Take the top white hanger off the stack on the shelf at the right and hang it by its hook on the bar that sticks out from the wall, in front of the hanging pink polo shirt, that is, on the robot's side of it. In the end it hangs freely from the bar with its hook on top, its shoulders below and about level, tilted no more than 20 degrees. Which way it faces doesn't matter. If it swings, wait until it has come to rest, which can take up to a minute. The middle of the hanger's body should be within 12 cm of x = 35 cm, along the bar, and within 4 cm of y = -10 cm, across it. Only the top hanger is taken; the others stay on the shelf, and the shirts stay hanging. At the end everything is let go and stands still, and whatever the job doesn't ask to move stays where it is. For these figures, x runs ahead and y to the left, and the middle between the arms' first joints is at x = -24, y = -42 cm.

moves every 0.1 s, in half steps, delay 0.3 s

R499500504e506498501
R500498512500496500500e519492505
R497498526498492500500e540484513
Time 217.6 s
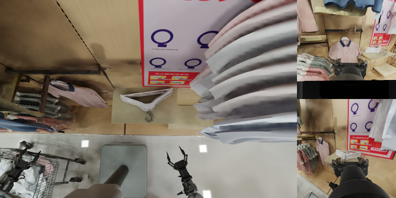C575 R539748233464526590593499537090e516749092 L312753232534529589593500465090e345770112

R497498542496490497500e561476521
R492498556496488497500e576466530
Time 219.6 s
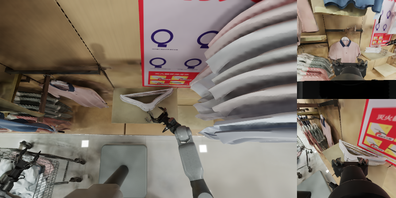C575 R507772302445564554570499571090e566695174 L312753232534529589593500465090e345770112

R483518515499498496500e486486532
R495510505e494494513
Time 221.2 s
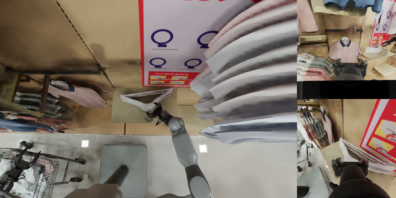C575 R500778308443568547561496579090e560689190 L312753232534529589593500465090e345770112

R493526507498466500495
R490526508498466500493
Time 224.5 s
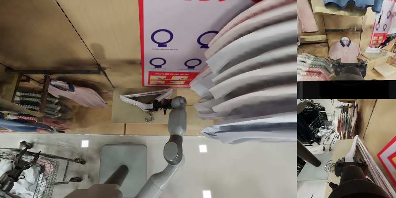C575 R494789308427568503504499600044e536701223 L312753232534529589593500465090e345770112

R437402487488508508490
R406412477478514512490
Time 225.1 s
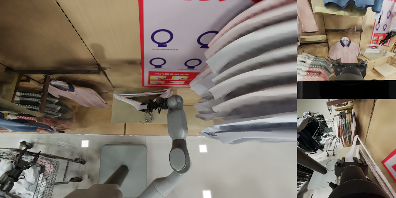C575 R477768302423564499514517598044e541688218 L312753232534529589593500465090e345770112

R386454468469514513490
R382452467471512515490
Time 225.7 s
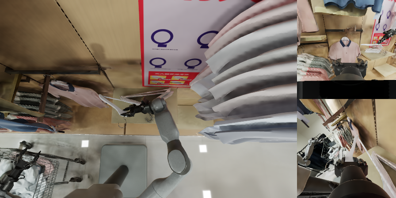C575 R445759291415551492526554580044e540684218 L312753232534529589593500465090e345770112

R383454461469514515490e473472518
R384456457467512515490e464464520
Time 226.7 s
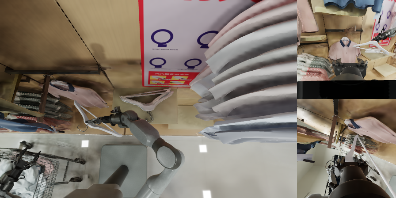C575 R390743273404526496524594522044e528680226 L312753232534529589593500465090e345770112

R370444479466518518490e463810493
R359444492466518518490e411756501
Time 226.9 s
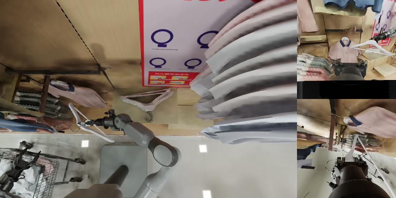C575 R379743269403525497525596514044e527690228 L312753232534529589593500465090e345770112

R359444494470514519490e385676508
R375450484479506517490
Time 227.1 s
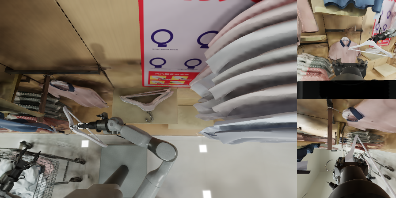C575 R369741266403523499523597506044e524712229 L312753232534529589593500465090e345770112

R406466494488504508490
R420468494493502507490e421536509
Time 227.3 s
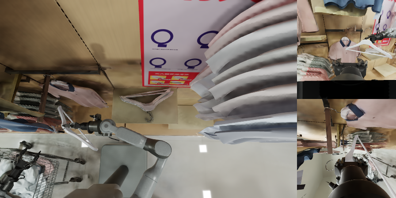C575 R355737266402517503517598493044e516729230 L312753232534529589593500465090e345770112

R443476498495502503490e435544499
R460478499493502505490
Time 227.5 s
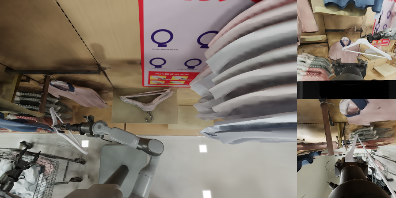C575 R345735265401515504515598489044e507735232 L312753232534529589593500465090e345770112

R479480502495502505490
R491486503e488508498
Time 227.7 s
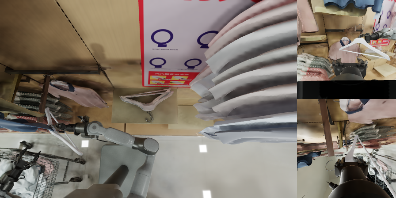C575 R339734265401515504515598488044e501738232 L312753232534529589593500465090e345770112

R497486506
R497486504
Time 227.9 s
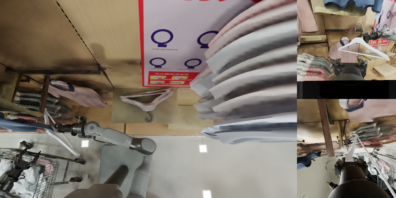C575 R337734264401514504514598486044e498741231 L312753232534529589593500465090e345770112

R499486504
R499486504
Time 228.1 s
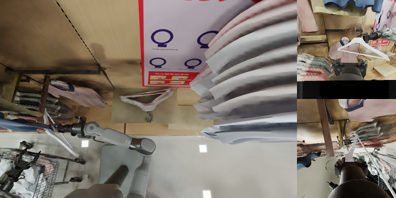C575 R337733265401514505513598486044e497741231 L312753232534529589593500465090e345770112

R499488504
R500492502
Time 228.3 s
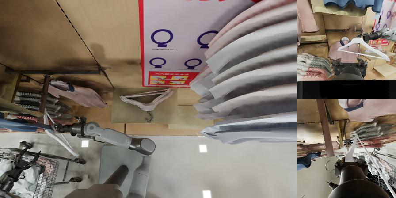C575 R337733265401514505513598485044e497742231 L312753232534529589593500465090e345770112

R500496502
hold
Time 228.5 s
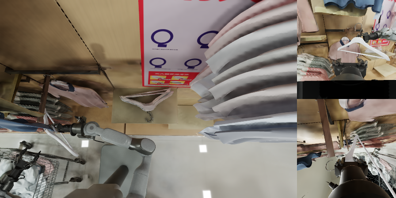C575 R337732265401513505513598485044e497741231 L312753232534529589593500465090e345770112

hold
R501498516
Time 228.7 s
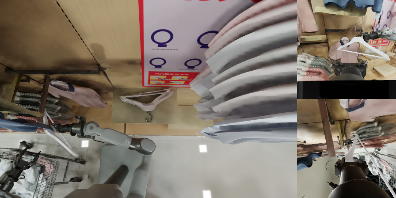C575 R337732265401513505513598485044e497741231 L312753232534529589593500465090e345770112

R504498533
R503498553e474514497
R499498565e462518497
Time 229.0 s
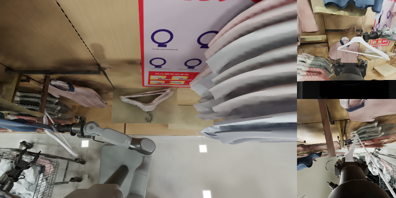C575 R337732266401513505513598485044e497741232 L312753232534529589593500465090e345770112

R495498562
R496502556
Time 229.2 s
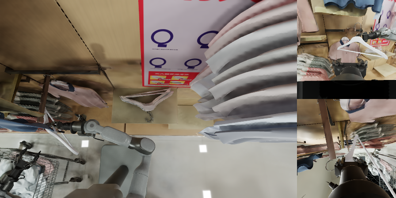C575 R338732271401514505513598486044e495741232 L312753232534529589593500465090e345770112

R498500532e488486510 Le500500500
R499502520
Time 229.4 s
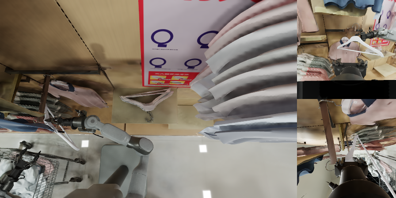C575 R337732277401513505513598486044e492742232 L312753232534529589593500465090e345770112

R499504508e497492504 Le500500500
R500512512
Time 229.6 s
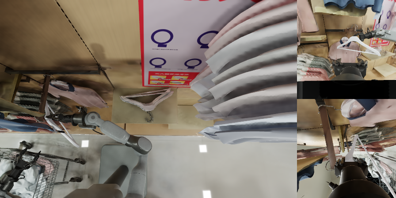C575 R337732282401514505513598485044e491741232 L312753232534529589593500465090e345770112

R499516508
R499524506
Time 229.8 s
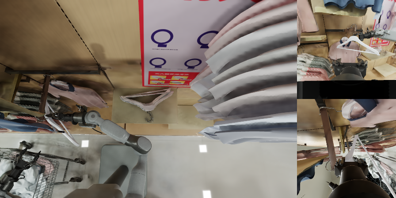C575 R337732282401514505513598485044e490740233 L312753232534529589593500465090e345770112

R500520500
R500518498
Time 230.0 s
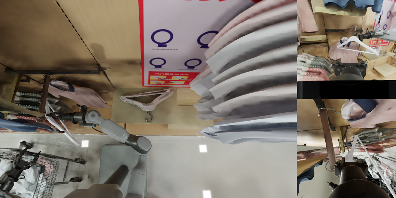C575 R337733284401513505513598486044e490740233 L312753232534529589593500465090e345770112

R500510498
R500506500
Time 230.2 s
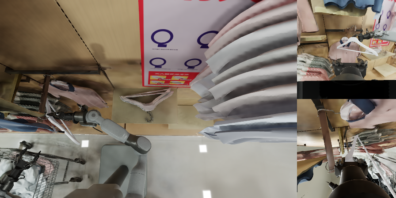C575 R337735284401514505513598486044e490741233 L312753232534529589593500465090e345770112

hold
hold
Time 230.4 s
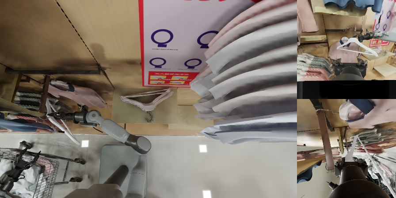C575 R337736284401514505513598486044e490741233 L312753232534529589593500465090e345770112

hold
hold
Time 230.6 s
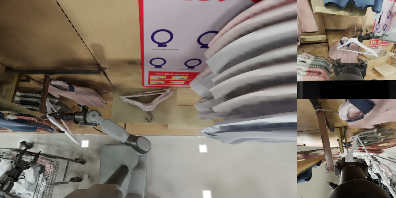C575 R337736284401514505513598485044e490741233 L312753232534529589593500465090e345770112

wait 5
R500500500500500500524
R500500500500500500524
R500500500500500500521
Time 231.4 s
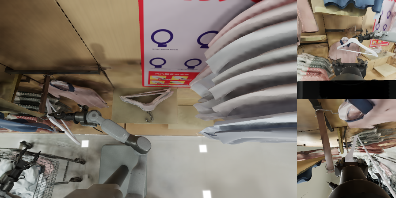C575 R337736284401513505513598485044e490741233 L312753232534529589593500465090e345770112

R500500500500500498506
hold
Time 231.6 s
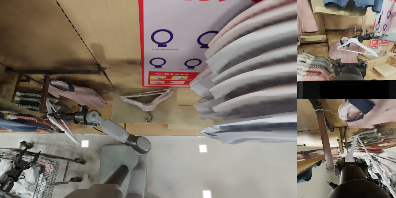C575 R337736284401513505512598485060e490741233 L312753232534529589593500465090e345770112

hold
hold
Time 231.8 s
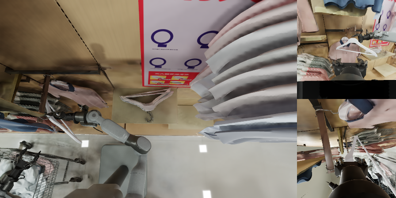C575 R337736284401513505513598485066e490741233 L312753232534529589593500465090e345770112

R510500502
R522500504
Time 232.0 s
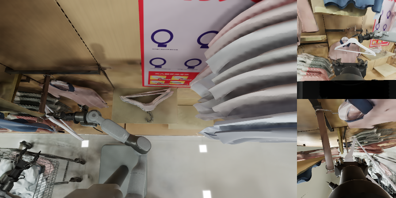C575 R337736284401514505513598485066e490741233 L312753232534529589593500465090e345770112

R549502513502504500506
R569502522500506500506e545528477
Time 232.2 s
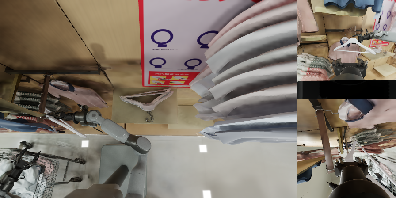C575 R337736283401514505513598485066e490741233 L312753232534529589593500465090e345770112

R592504528500508500510e558532470
R606502531500510502507
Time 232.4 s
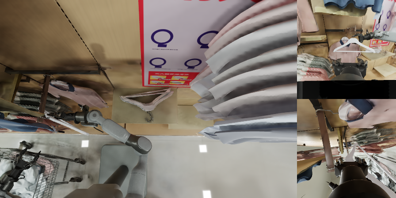C575 R340736284401514505513598486067e493742232 L312753232534529589593500465090e345770112

R595506527500508500507
R575508523498506498500
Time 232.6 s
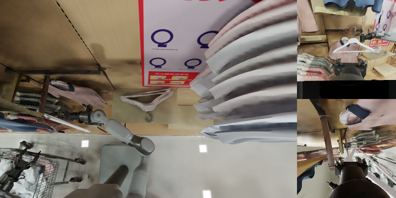C575 R348735286401513507512598486073e498744229 L312753232534529589593500465090e345770112

R540506513e519516483
R517504507e502518488
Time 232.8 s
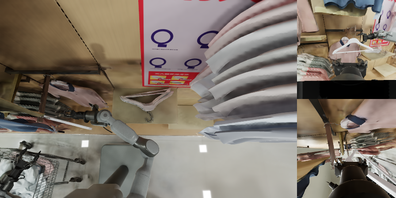C575 R358736289401513510511598486078e504745227 L312753232534529589593500465090e345770112

hold
R499502496
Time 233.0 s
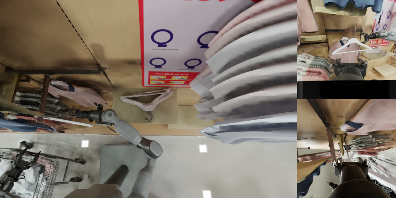C575 R363736290402514511512598485080e507746226 L312753232534529589593500465090e345770112

hold
hold
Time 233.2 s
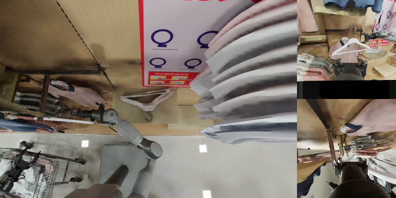C575 R363736290402514511512598485080e507747225 L312753232534529589593500465090e345770112

hold
hold
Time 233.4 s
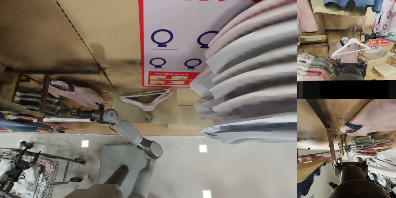C575 R363736290402514511512598485080e507747225 L312753232534529589593500465090e345770112

hold
hold
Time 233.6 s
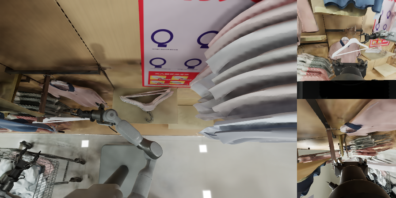C575 R363736290402514511512598485080e507747225 L312753232534529589593500465090e345770112

hold
hold
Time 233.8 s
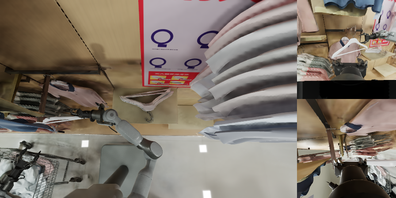C575 R363736290402514511512598485080e507747225 L312753232534529589593500465090e345770112

hold
hold
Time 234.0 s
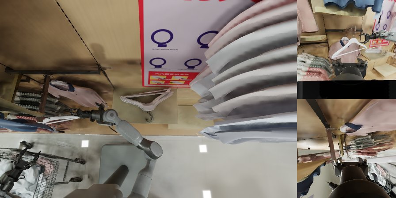C575 R363736290402514511512598485080e507747225 L312753232534529589593500465090e345770112

hold
hold
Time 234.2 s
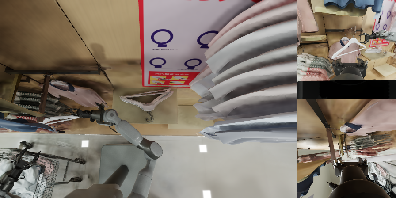C575 R363736290402514511512598485080e507747225 L312753232534529589593500465090e345770112

hold
hold
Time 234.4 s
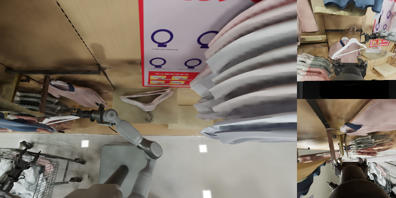C575 R363736290402514511512598485080e507747225 L312753232534529589593500465090e345770112

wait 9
R518492503
R536484504
R565474509
R583466511e543504477
R579466514e534510478
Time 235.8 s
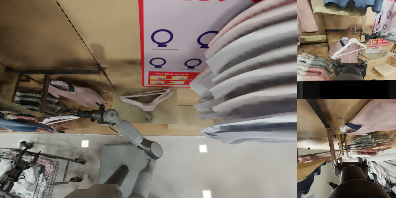C575 R366735290402514511512598484080e509747224 L312753232534529589593500465090e345770112

R563472511
R532488504
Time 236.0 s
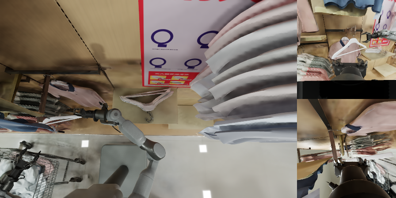C575 R374732290402515510513598485080e513747222 L312753232534529589593500465090e345770112

R508492501
R495498495
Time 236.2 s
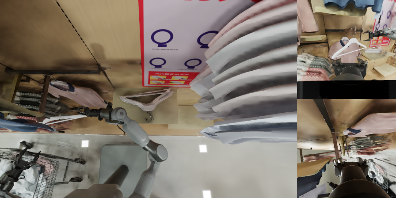C575 R381730291402515511513598485080e515748220 L312753232534529589593500465090e345770112

R496496497
R496498499
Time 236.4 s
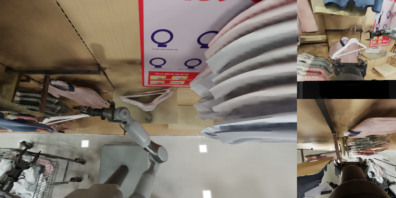C575 R382729292402514512512598485080e515750219 L312753232534529589593500465090e345770112

R496498497
hold
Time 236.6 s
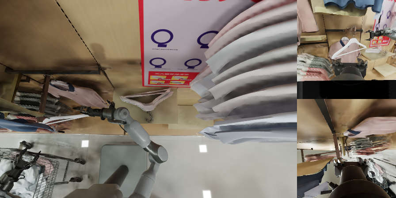C575 R382729292402514511512598485080e515750219 L312753232534529589593500465090e345770112

hold
hold
hold
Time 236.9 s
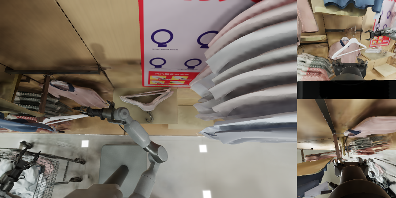C575 R382729292402514511512598485080e515750219 L312753232534529589593500465090e345770112

hold
hold
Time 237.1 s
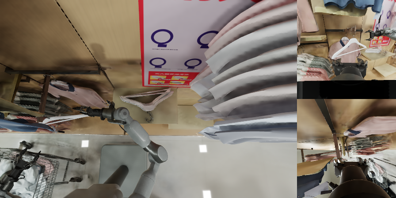C575 R382729292402514511512598485080e515750219 L312753232534529589593500465090e345770112

hold
hold
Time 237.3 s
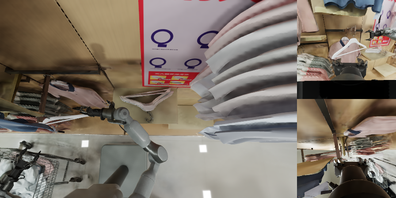C575 R382729292402514511512598485080e515750219 L312753232534529589593500465090e345770112

hold
hold
